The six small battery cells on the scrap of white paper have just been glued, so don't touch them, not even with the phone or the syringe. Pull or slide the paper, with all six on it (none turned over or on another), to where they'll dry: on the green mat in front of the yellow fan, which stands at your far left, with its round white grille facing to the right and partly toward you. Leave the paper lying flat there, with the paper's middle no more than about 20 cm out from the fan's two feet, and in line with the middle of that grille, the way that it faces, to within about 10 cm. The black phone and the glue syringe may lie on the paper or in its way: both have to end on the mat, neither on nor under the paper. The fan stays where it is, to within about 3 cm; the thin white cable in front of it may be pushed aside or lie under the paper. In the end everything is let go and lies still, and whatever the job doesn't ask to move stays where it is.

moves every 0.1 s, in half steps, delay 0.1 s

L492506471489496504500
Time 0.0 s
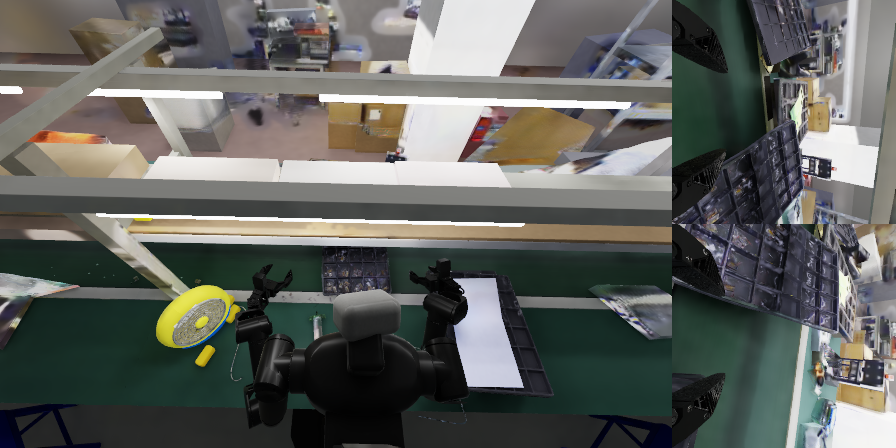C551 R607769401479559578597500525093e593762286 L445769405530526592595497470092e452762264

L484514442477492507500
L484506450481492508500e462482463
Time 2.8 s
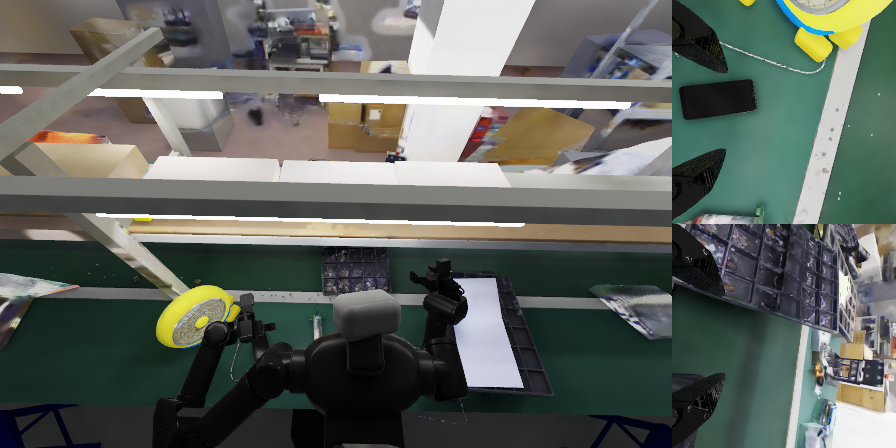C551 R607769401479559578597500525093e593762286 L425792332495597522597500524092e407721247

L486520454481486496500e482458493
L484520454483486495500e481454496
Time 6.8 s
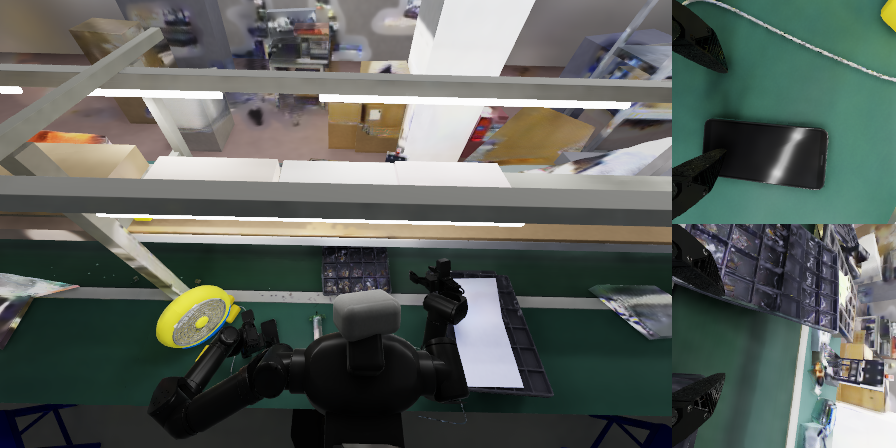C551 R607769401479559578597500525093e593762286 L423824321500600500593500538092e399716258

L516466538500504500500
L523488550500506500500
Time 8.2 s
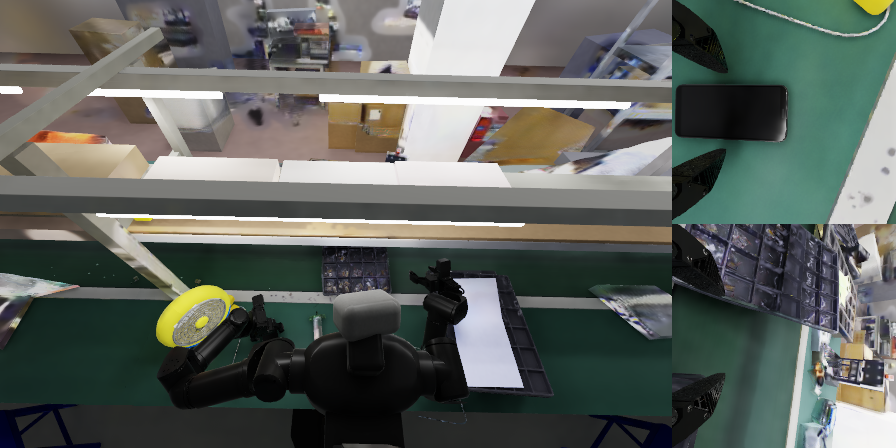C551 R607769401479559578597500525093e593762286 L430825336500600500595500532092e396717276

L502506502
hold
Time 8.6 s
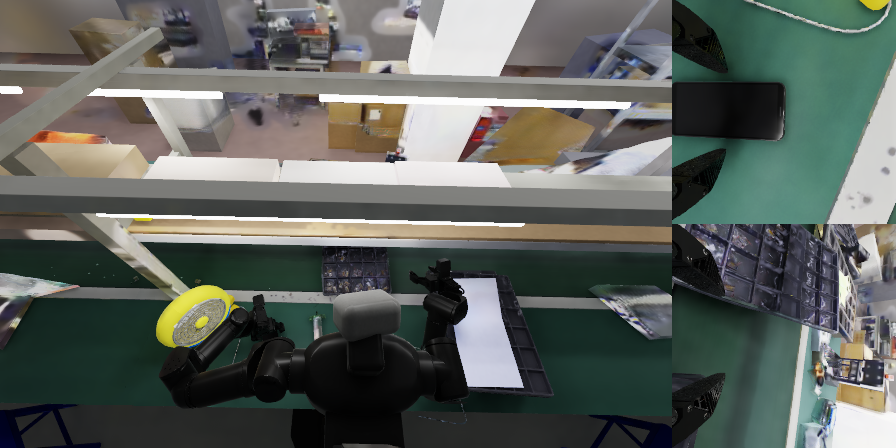C551 R607769401479559578597500525093e593762286 L430825336500600500595500532092e396718276

L502500498500502500460
L502500500500502500460
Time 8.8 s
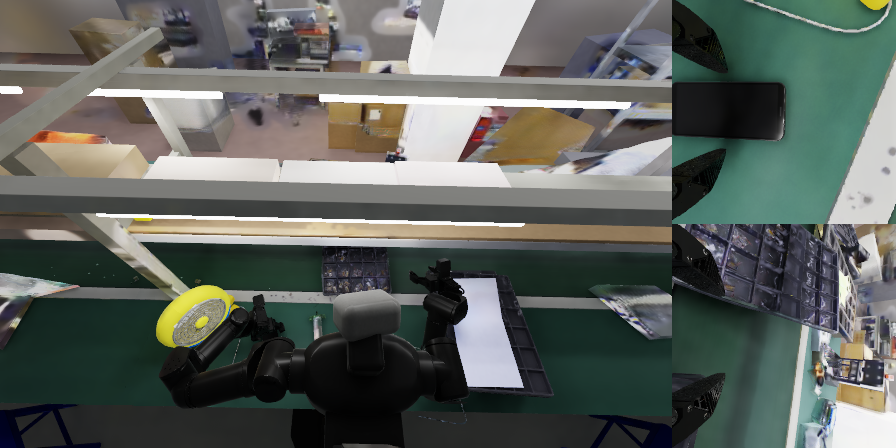C551 R607769401479559578597500525093e593762286 L430826336500600500595500532087e396718276

L502500500500500500460
L502500500500500500460
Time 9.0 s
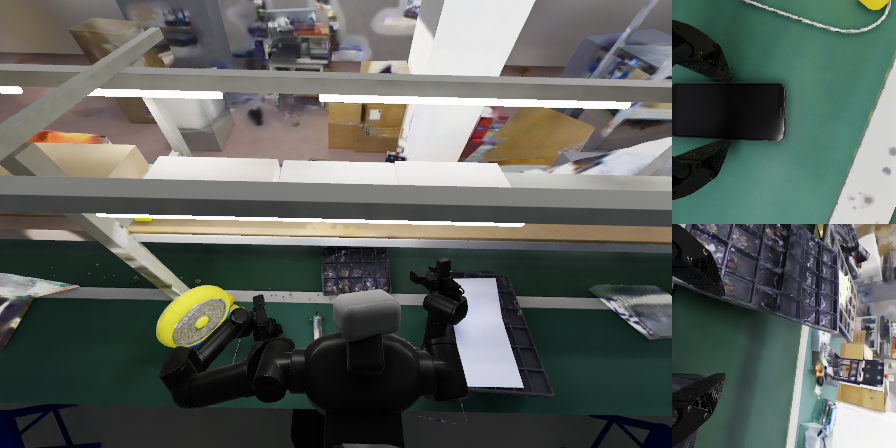C551 R607769401479559578597500525093e593762286 L430826336500600500595500532074e396718276

L502500500500500500460
L502500500500500500460
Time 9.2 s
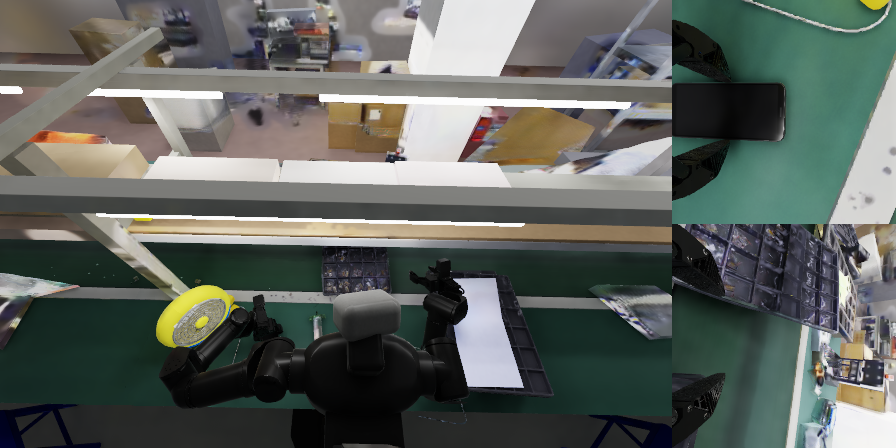C551 R607769401479559578597500525093e593762286 L430826336500600500595500532074e397718276

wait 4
L500476512500492500490
L501452522500484500490
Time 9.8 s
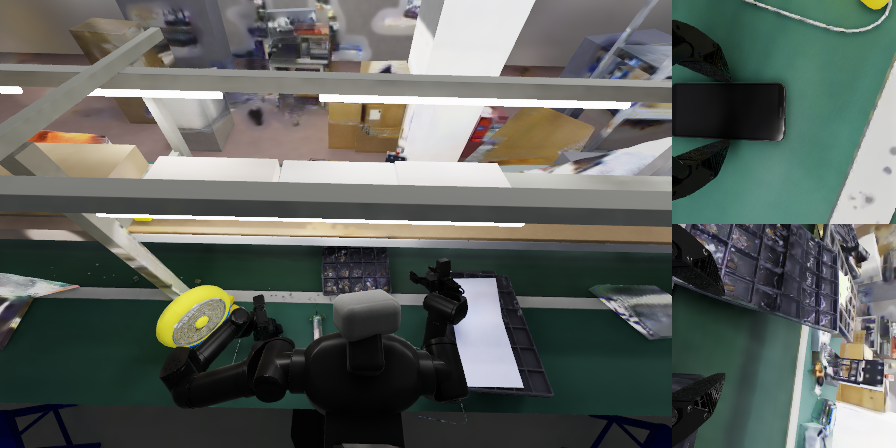C551 R607769401479559578597500525093e593762286 L431824336500600499594500534074e396718276

L494466540502474502490
L492488549502466502490
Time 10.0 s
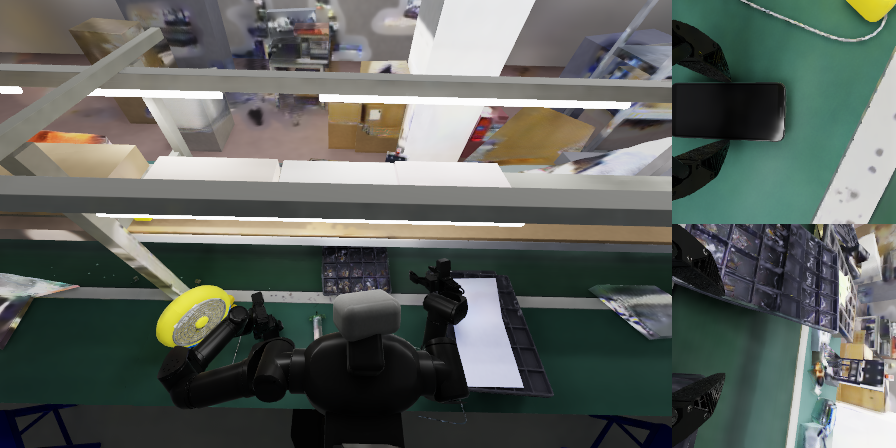C551 R607769401479559578597500525093e593762286 L431820340500600500590500543074e397718276

L494498550500462500490
L495500554500462500490
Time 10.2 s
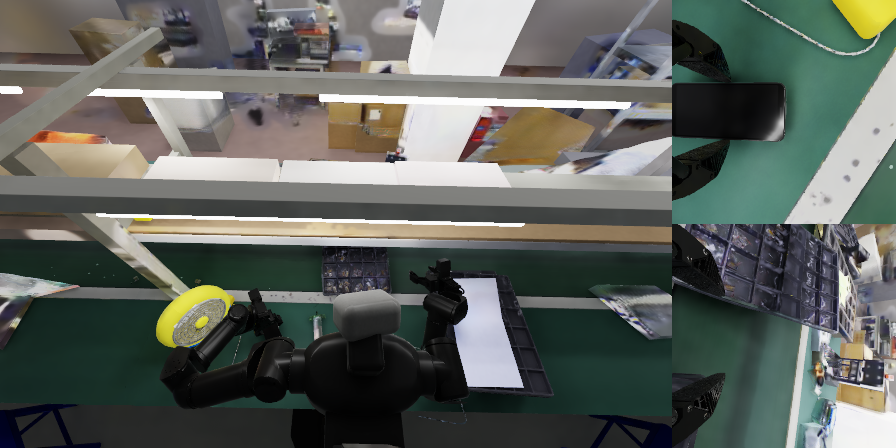C551 R607769401479559578597500525093e593762286 L430820346499600499582501558074e398723277

L497500554502464500490
L499500545502468500490e510520518
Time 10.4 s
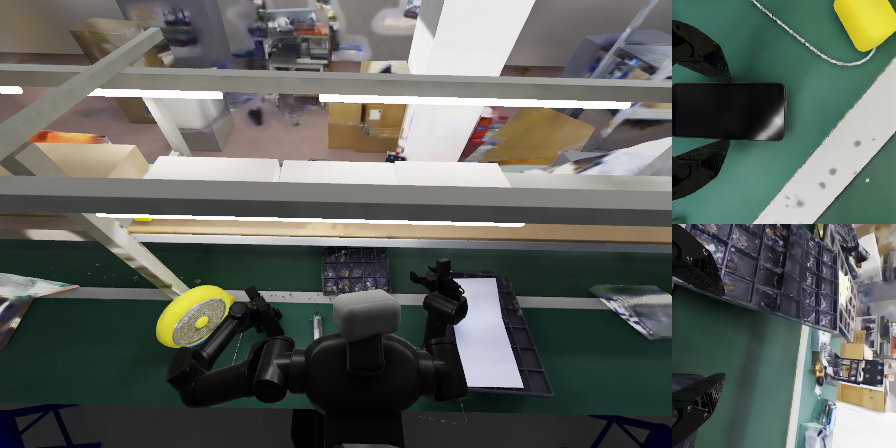C551 R607769401479559578597500525093e593762286 L430820351500600500573500568074e400726279

L498500531500476500490e502504518
L493510518500488502490
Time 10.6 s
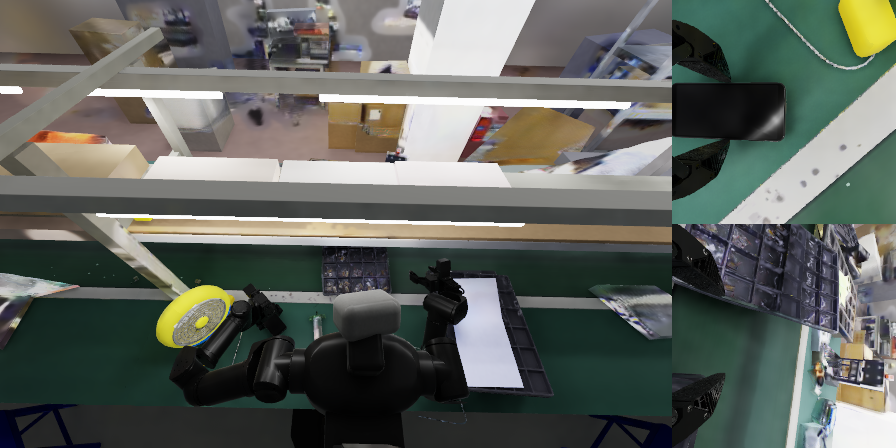C551 R607769401479559578597500525093e593762286 L430820353500600500569500572074e401727280

L494516511500492502490
L498518509500494500490
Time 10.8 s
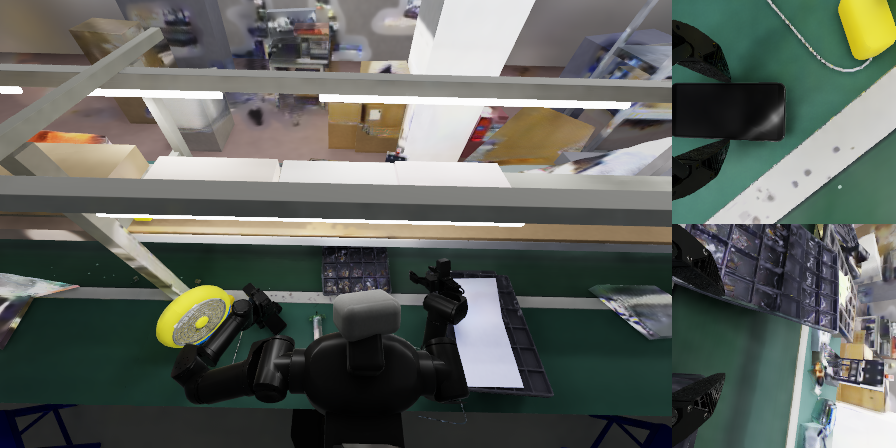C551 R607769401479559578597500525093e593762286 L430822354500600500567500575074e401728281

L496514509500496500490e499498513
L494514509500494500490e497494515
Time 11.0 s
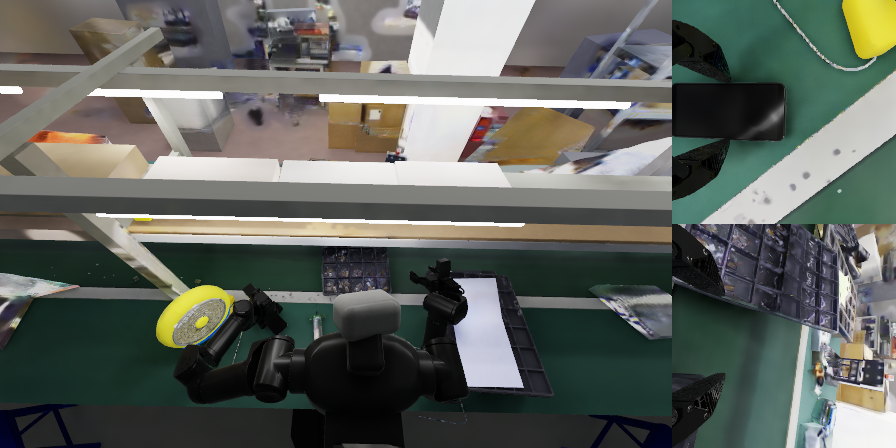C551 R607769401479559578597500525093e593762286 L431823355501600500566500575074e402728282

L491512508
L493512508500496502490
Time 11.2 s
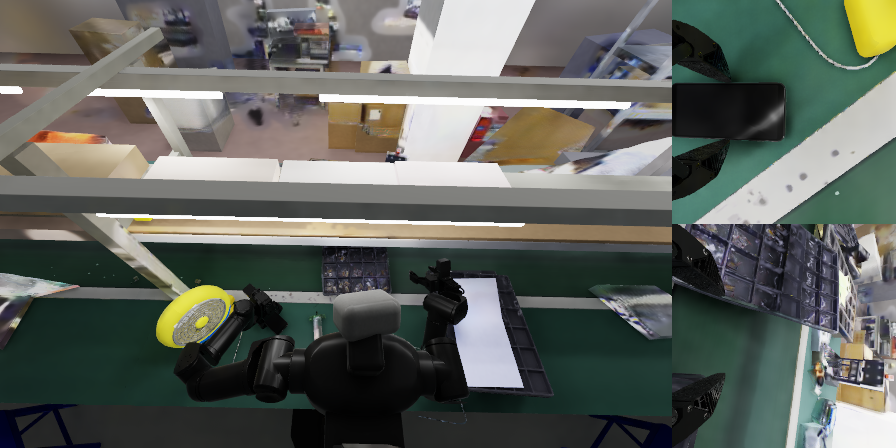C551 R607769401479559578597500525093e593762286 L430824356500600499564500576074e402728283

L495508507
L499504504500498500515
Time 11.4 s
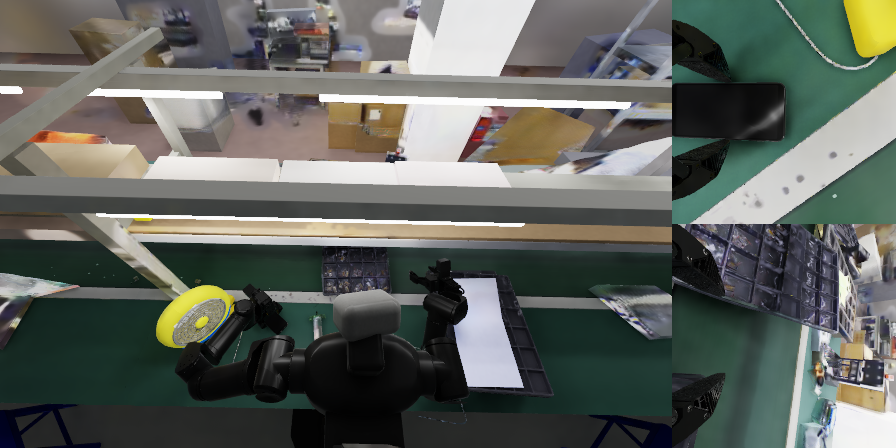C551 R607769401479559578597500525093e593762286 L430826356500600500564500577074e402729283

L497502505500498500515
L496500503500498500513
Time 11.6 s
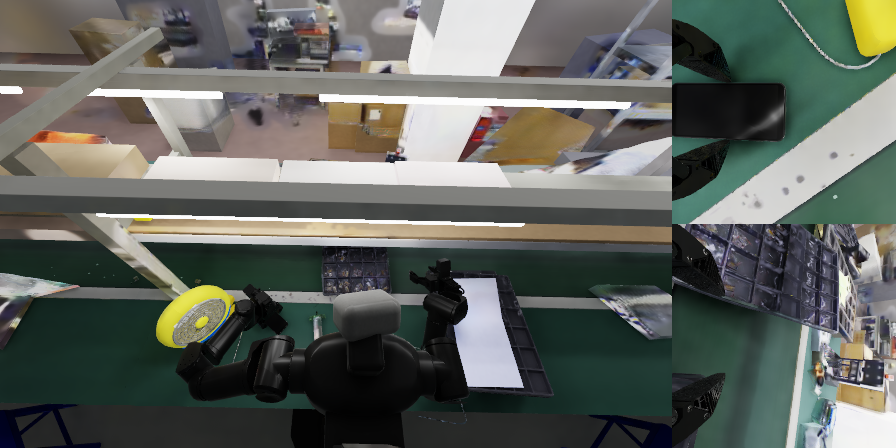C551 R607769401479559578597500525093e593762286 L430825357500600500563500577081e402729283

L496500501500500500506e495492503
L496500501e495492503
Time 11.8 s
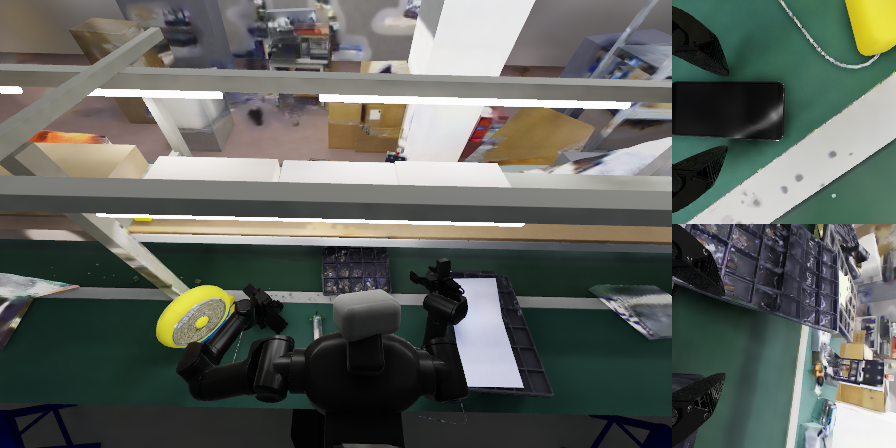C551 R607769401479559578597500525093e593762286 L430826357501600500563500577088e402729283

L494500499
L496500499
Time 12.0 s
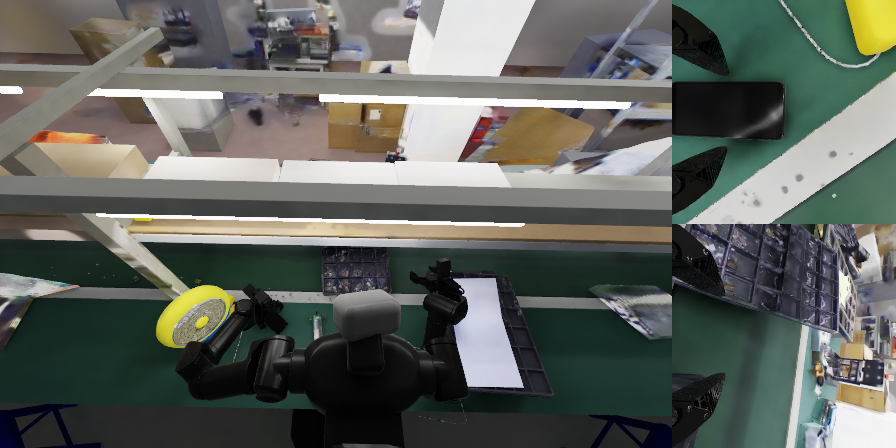C551 R607769401479559578597500525093e593762286 L430826357500600500563500577088e402729283

hold
hold
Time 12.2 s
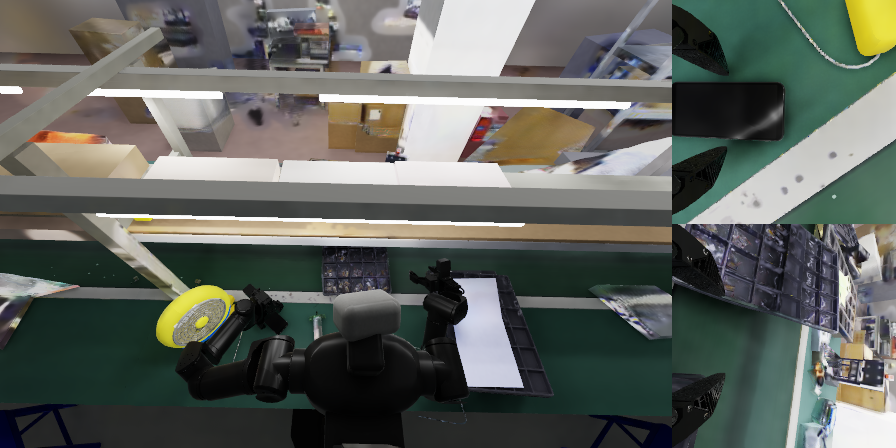C551 R607769401479559578597500525093e593762286 L430825357500600500563500577088e402728283

hold
hold
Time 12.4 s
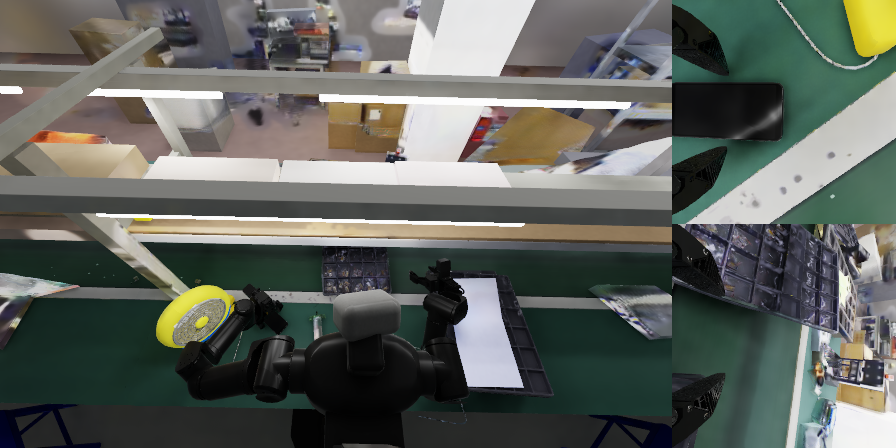C551 R607769401479559578597500525093e593762286 L429825357500600500563500577088e401728283

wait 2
L502458500
L502416500
L515412503502506502500
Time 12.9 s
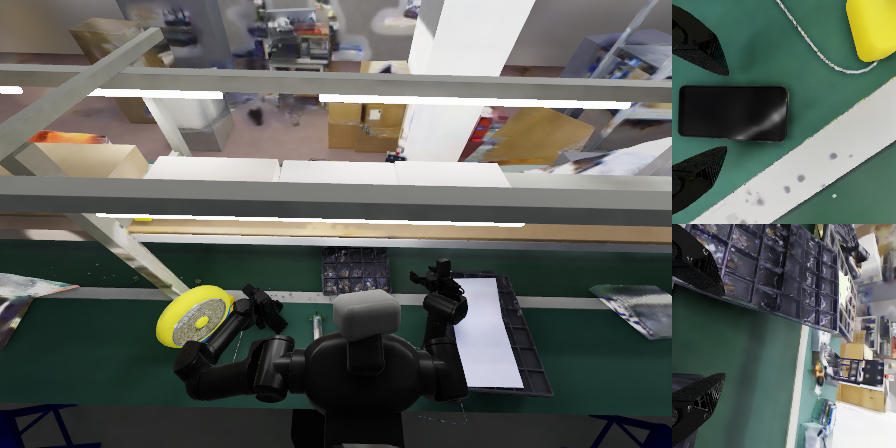C551 R607769401479559578597500525093e593762286 L430818356501600499563500578088e399724283

L533432493502512502500
L556464482500520500500e486468513
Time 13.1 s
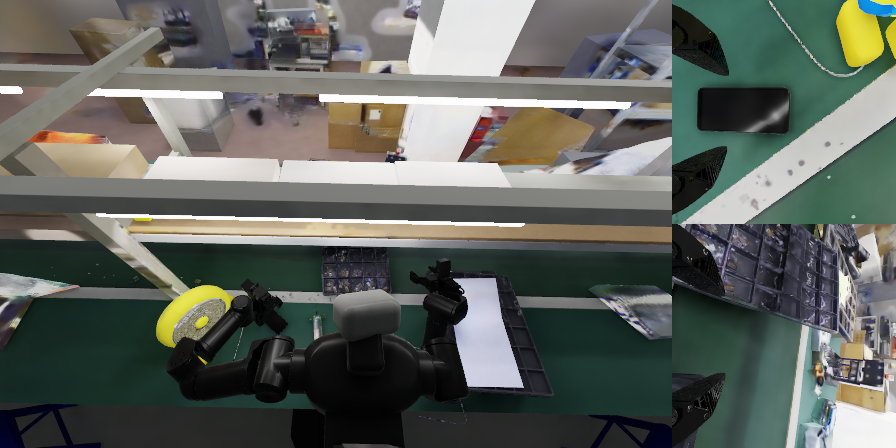C551 R607769401479559578597500525093e593762286 L433810355500600500566500575088e397720283

L563486481500524500500e494482520
L563496479500524500500
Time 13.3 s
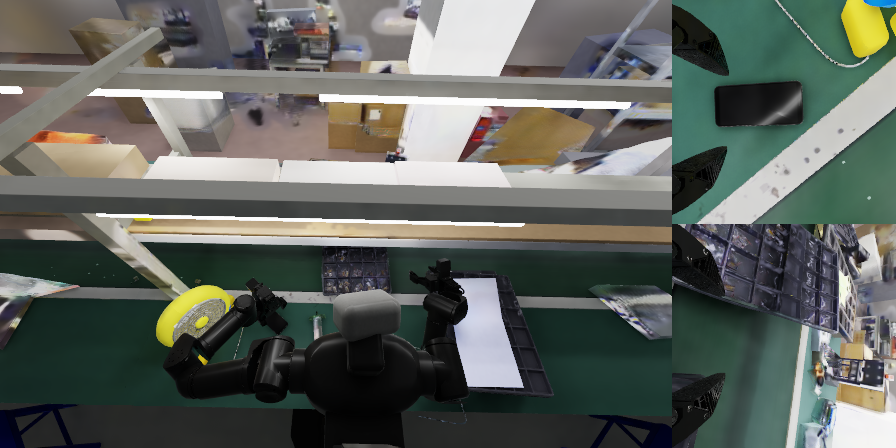C551 R607769401479559578597500525093e593762286 L441809353500600500573501568088e397719285

L565498480500524500500
L572498481500524500500
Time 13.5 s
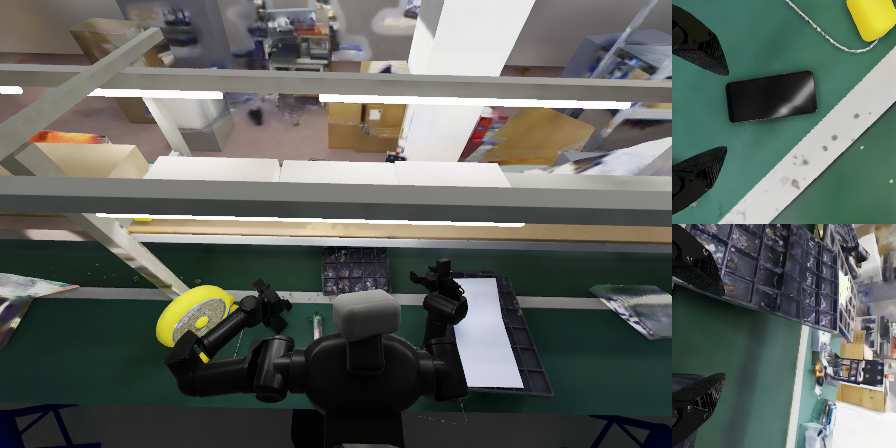C551 R607769401479559578597500525093e593762286 L447809351499600499579501562088e398722286

L572498481502524498500e510518518
L574496481502524498500e509514523
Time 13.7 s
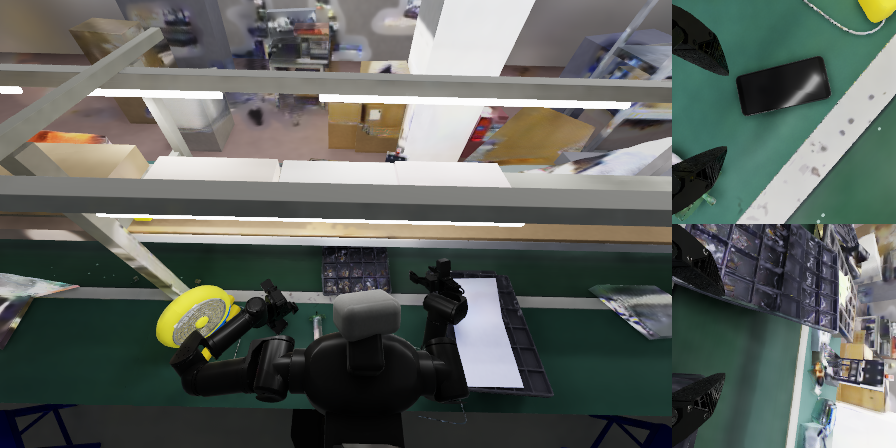C551 R607769401479559578597500525093e593762286 L454809348499600500584501555088e399723288

L567496480500524500500
L572498481500524498500
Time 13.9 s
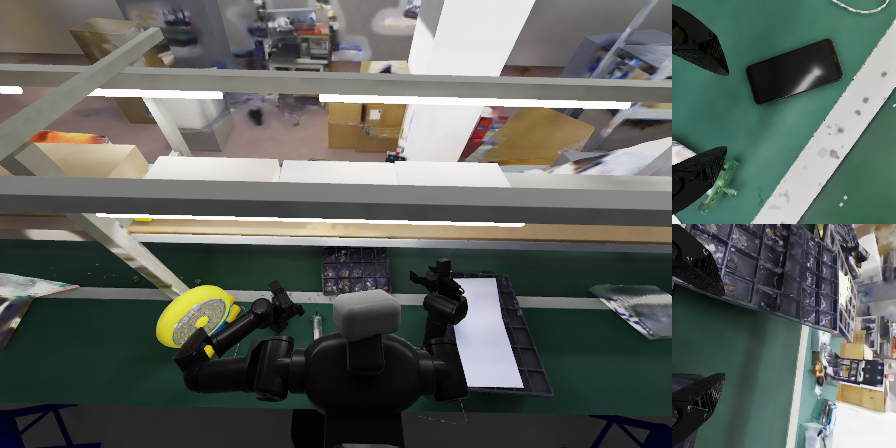C551 R607769401479559578597500525093e593762286 L459809347499600499587501550088e401726289

L572498481502524498500
L574498481502524498500e521524530
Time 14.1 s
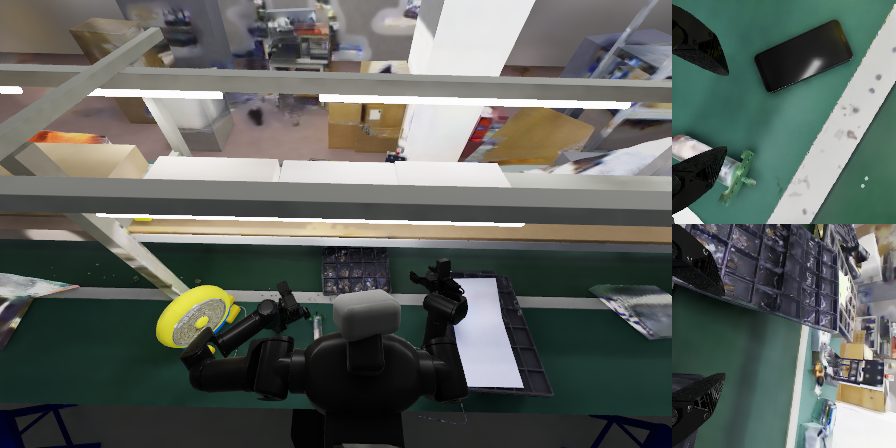C551 R607769401479559578597500525093e593762286 L465809345499600500591501542088e403729291

L568498482500522498500e518516535
L541498491500514500500
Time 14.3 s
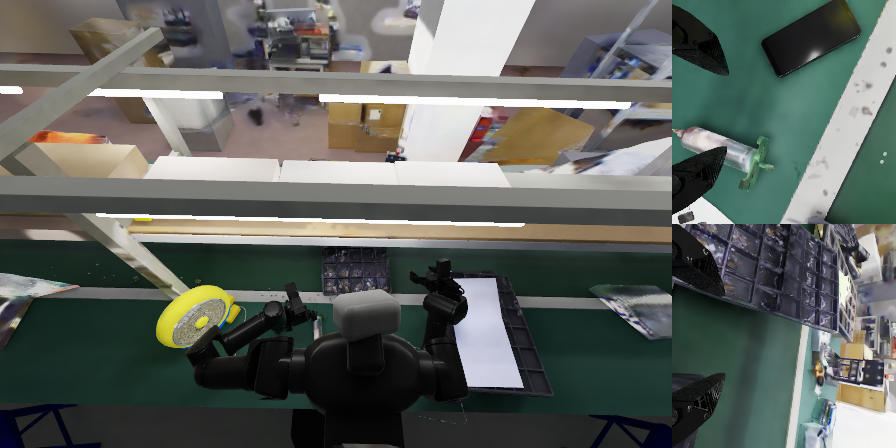C551 R607769401479559578597500525093e593762286 L473809342500600499594501534088e405732294

L535498493502512500500
L535498491502512500500e509504525
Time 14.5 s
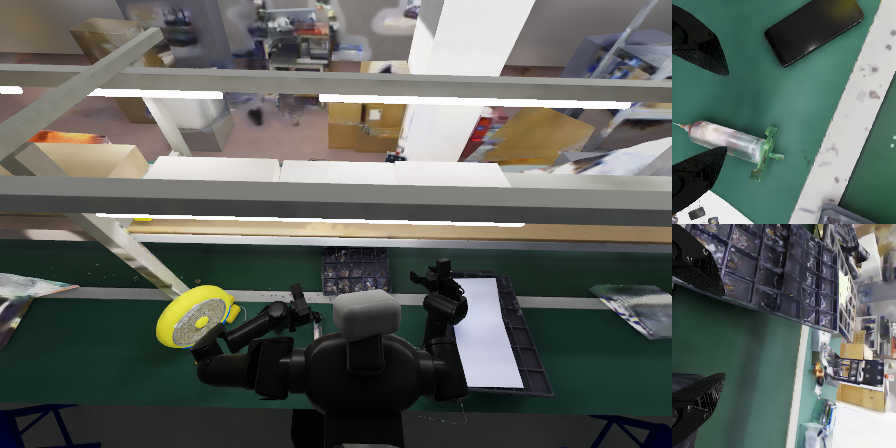C551 R607769401479559578597500525093e593762286 L475809342499600500595501532088e406732295

L537496490500512498500e506498529
L525496495500510500500
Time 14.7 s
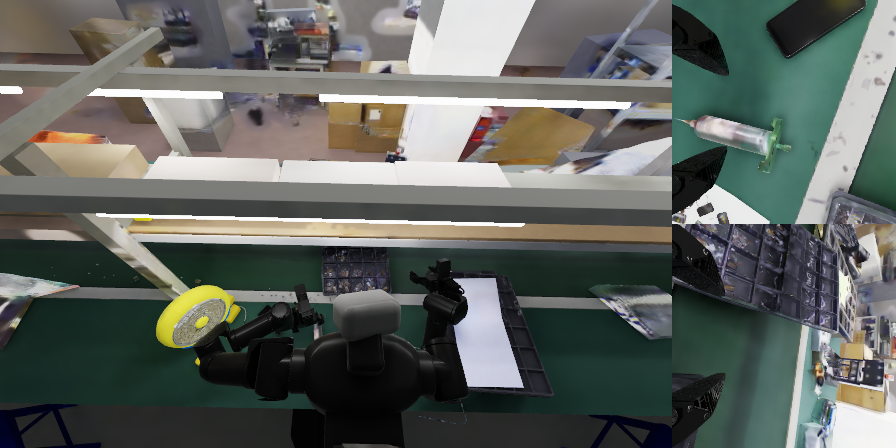C551 R607769401479559578597500525093e593762286 L479808341500600500596500528088e407733297

L520498496500508500500
L520498496500508500500
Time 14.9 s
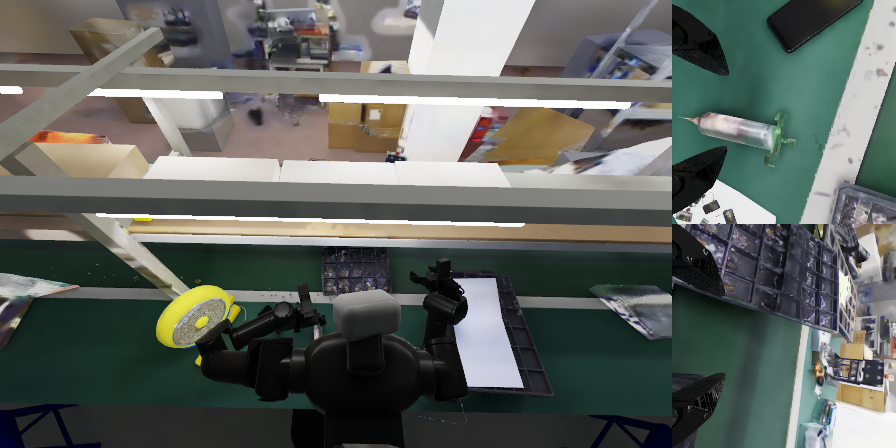C551 R607769401479559578597500525093e593762286 L481808340500600499597500525088e408733299

L516498499502506500500e501490526
L516500499502506500500e498484529
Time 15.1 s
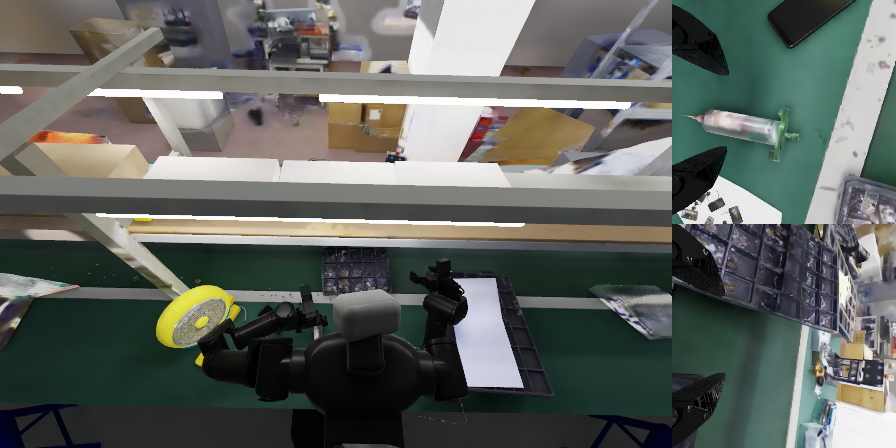C551 R607769401479559578597500525093e593762286 L483808339501600500597500524088e408733300

L512498498500506502500
L514498497
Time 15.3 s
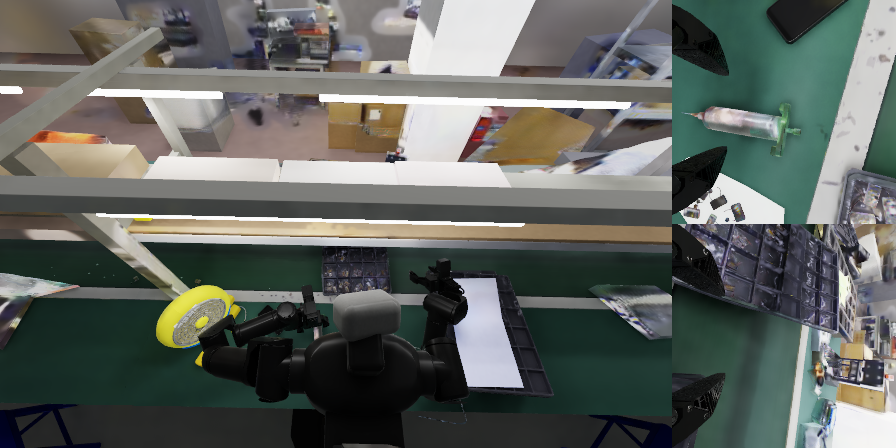C551 R607769401479559578597500525093e593762286 L483808339499600500598501522088e408732302

L510498500
L504498501e498490511
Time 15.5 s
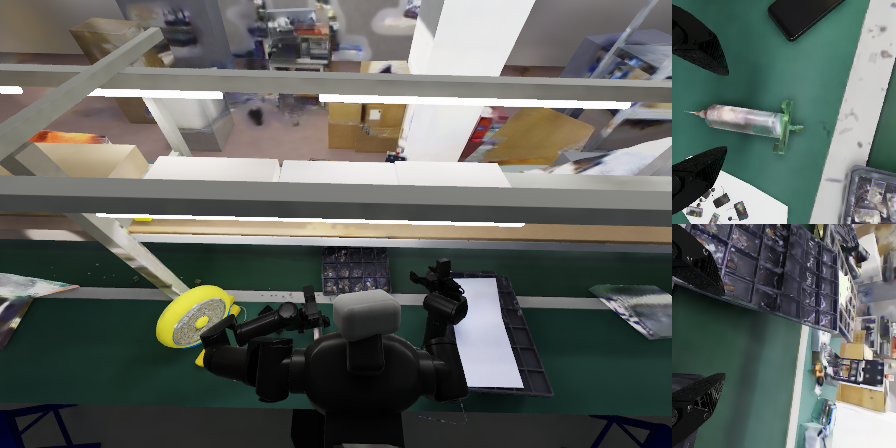C551 R607769401479559578597500525093e593762286 L484808339500600499598500521088e409733303

Le496490511
hold
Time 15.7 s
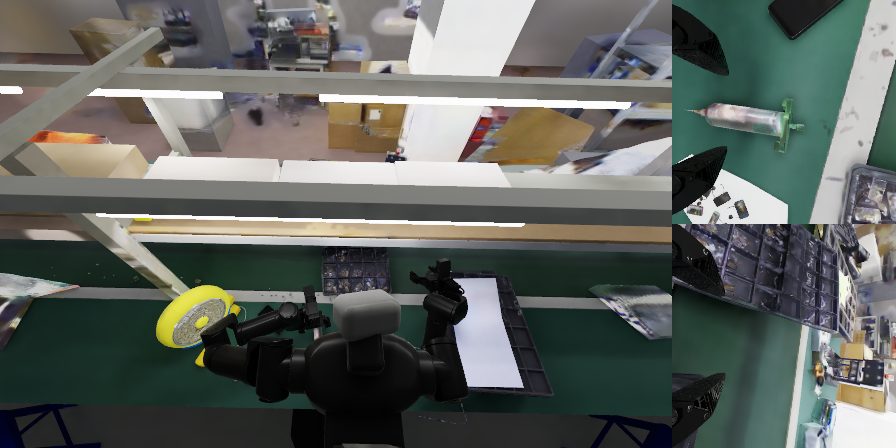C551 R607769401479559578597500525093e593762286 L485808339500600500598500521088e408732304

hold
hold
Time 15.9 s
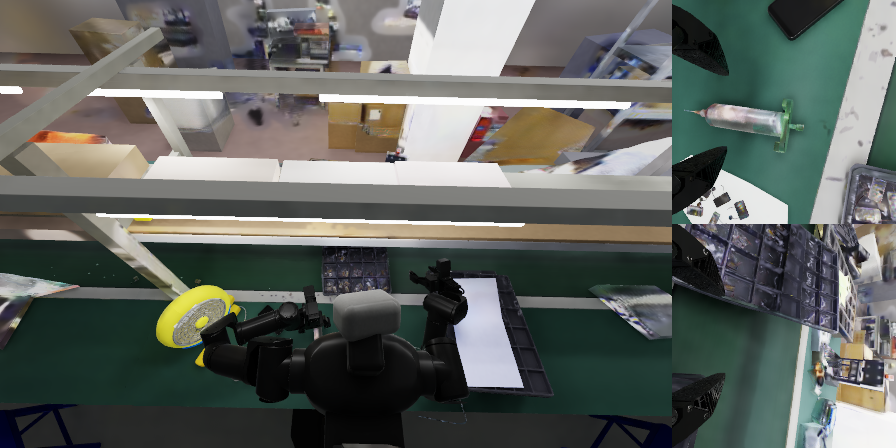C551 R607769401479559578597500525093e593762286 L485808339500600500598500521088e408732304

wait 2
L510518508500516500482
L519534512500528500482
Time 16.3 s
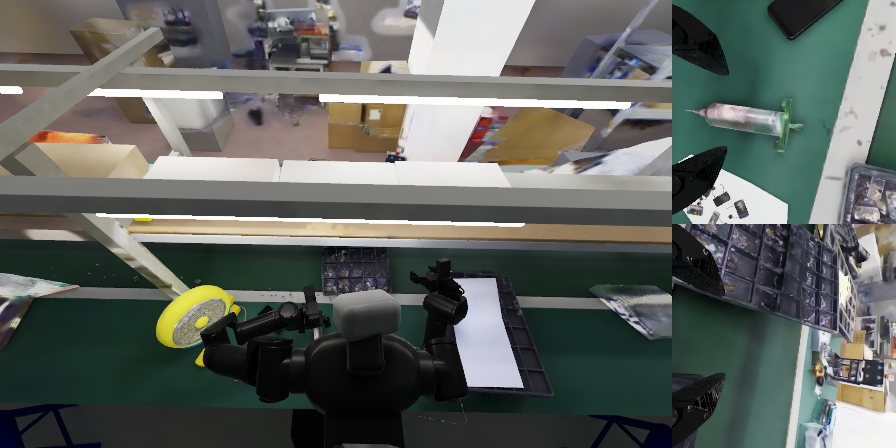C551 R607769401479559578597500525093e593762286 L485809339500600500599500516085e409733305

L514526509500518500486
L505524505500504500494e504492520
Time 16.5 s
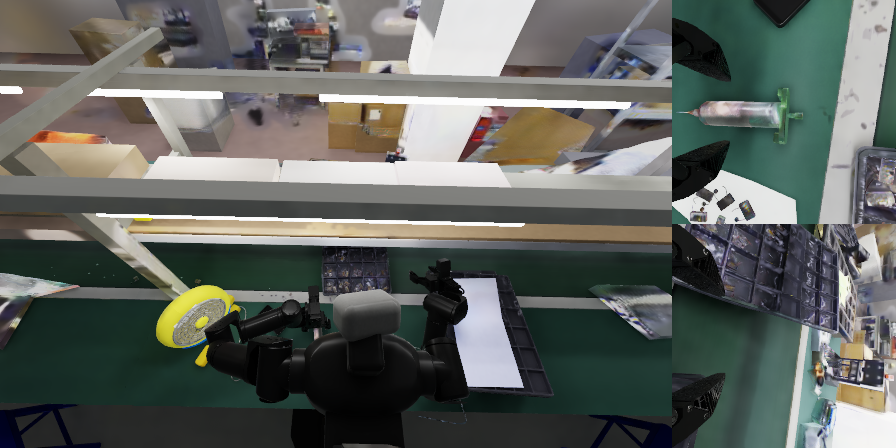C551 R607769401479559578597500525093e593762286 L488813340500600500600500509070e411733308

L503528504e499490516
L494530501
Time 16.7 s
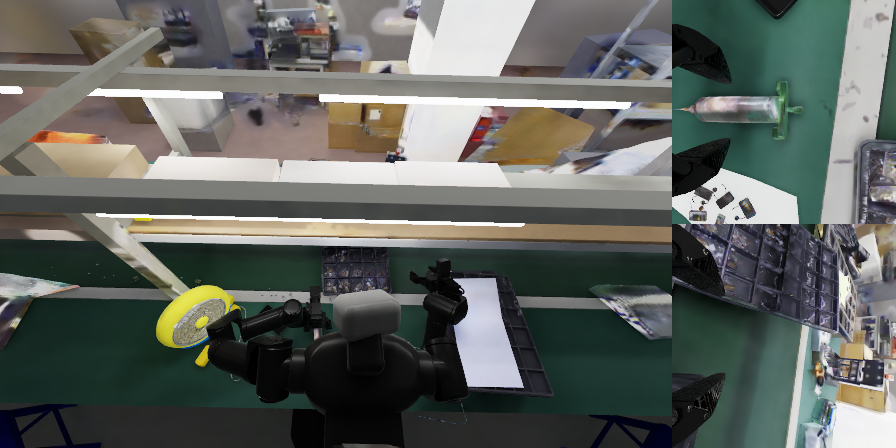C551 R607769401479559578597500525093e593762286 L488815341500600500600500509070e411733309

L496524499
L500520500
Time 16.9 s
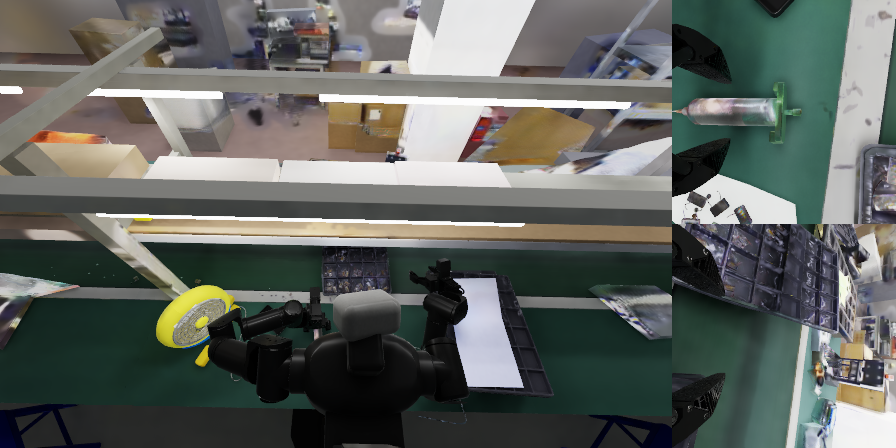C551 R607769401479559578597500525093e593762286 L487817341500600500600500509070e412733309

L502518498
L502518498e500492512
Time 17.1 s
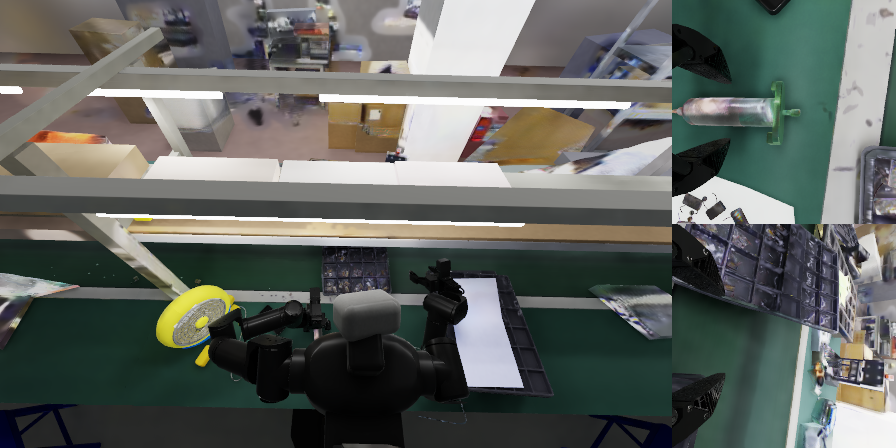C551 R607769401479559578597500525093e593762286 L487819341500600500600500509070e412733309

L502518498e501490514
L496516501
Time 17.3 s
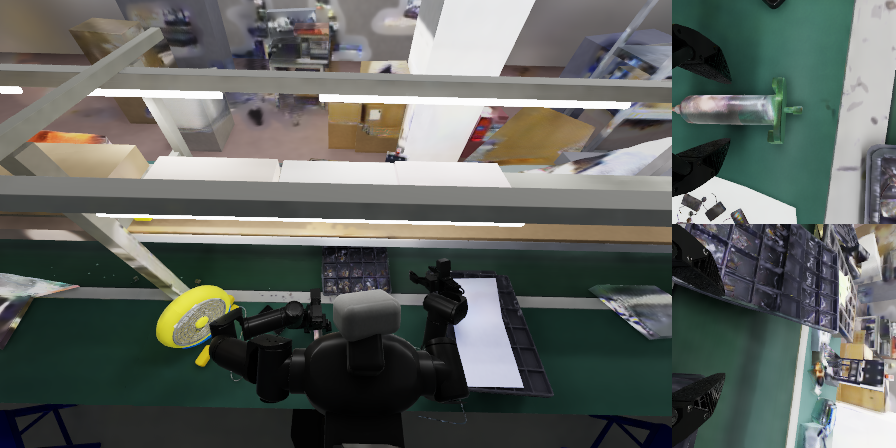C551 R607769401479559578597500525093e593762286 L488820341500600500600500509070e412733310

L496510501
L498504500
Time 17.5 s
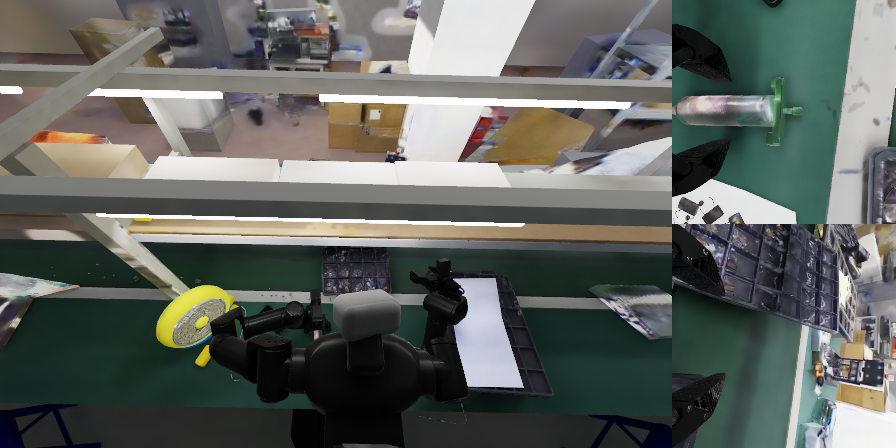C551 R607769401479559578597500525093e593762286 L488822340500600500600500509070e412732311

hold
hold
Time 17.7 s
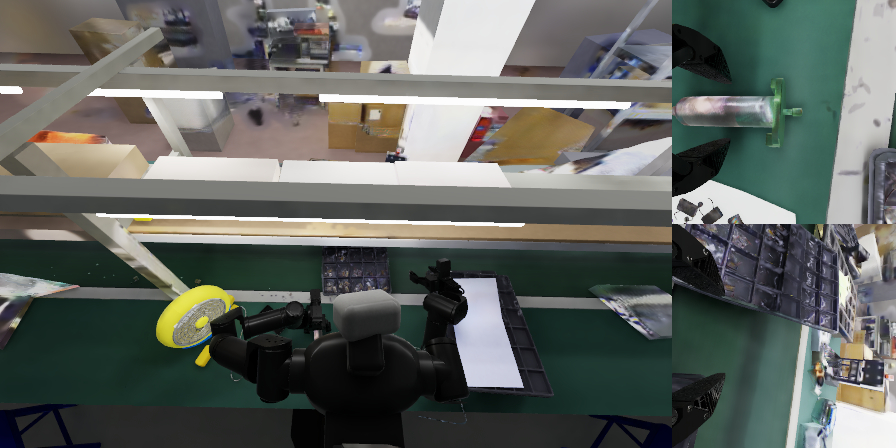C551 R607769401479559578597500525093e593762286 L488822340500600500600500509070e412732311

hold
L500502502500500500460
L500502502500500500460
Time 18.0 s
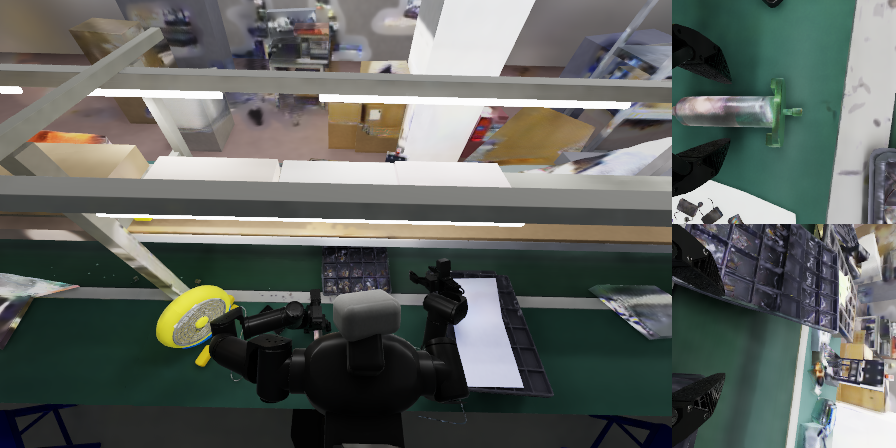C551 R607769401479559578597500525093e593762286 L487822341500600500600500509052e412732311

L500500500500500500460
L502500500500500500460
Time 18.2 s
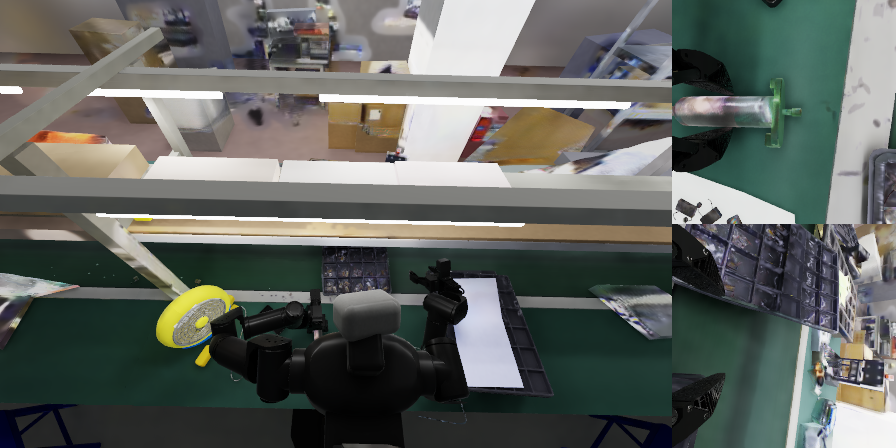C551 R607769401479559578597500525093e593762286 L487822341500600500600500509039e412732311

L500500500500500500461
L500500500500500500461
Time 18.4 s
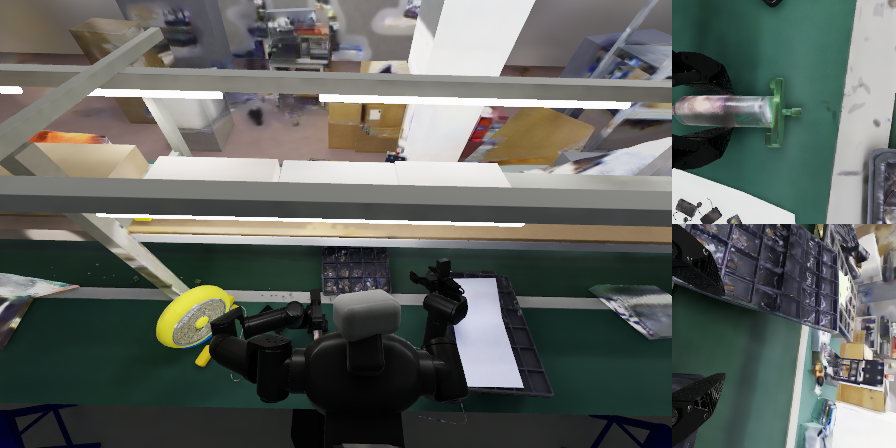C551 R607769401479559578597500525093e593762286 L488822341500600500600500509039e412732311

L500500500500500500461
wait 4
L495476507500492500490
L493454514500484500490
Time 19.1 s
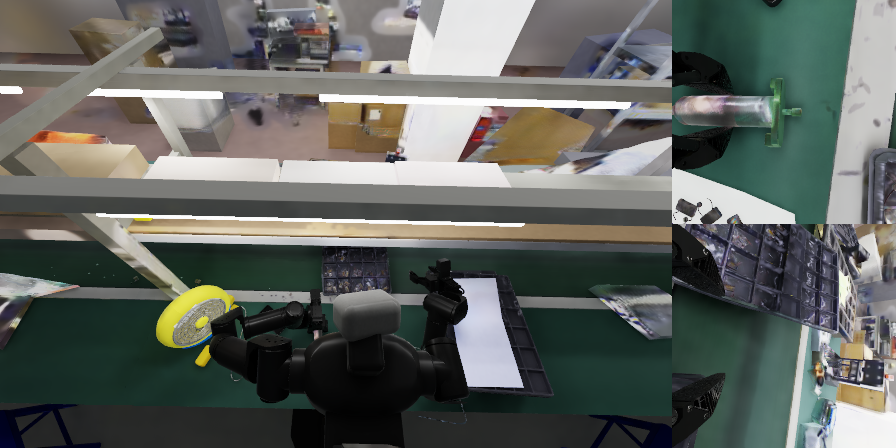C551 R607769401479559578597500525093e593762286 L487821340500600499599500511039e412732311

L488464523502472500490
L487484525502464500490
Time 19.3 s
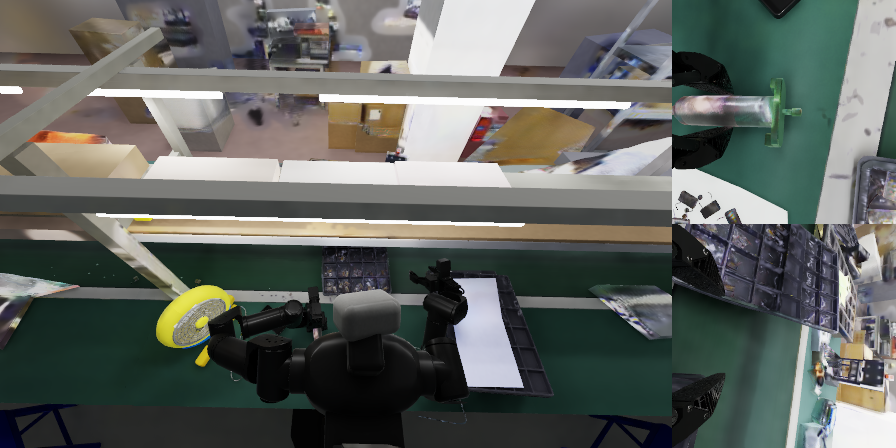C551 R607769401479559578597500525093e593762286 L486816343500600500598500521039e411731310

L481498518500462500490
L484500520500462500490e492490500
